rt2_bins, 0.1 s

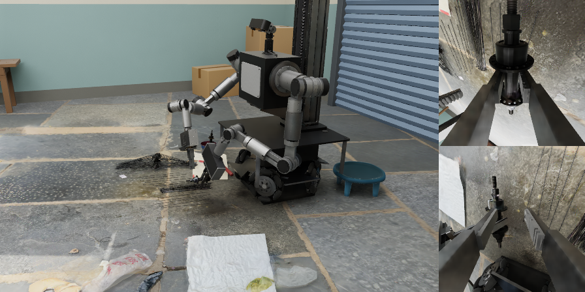R 392 8 200, 2 41 -91, 3 -91 -41, 34. L 355 59 147, 25 -45 -86, -1 88 -47, 17. Camera 862 1675 937, -32 -88 -34, -94 34 0

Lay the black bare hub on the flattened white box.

0 130 130 127 128 128 126 160 126 126 130 126 127 128 255
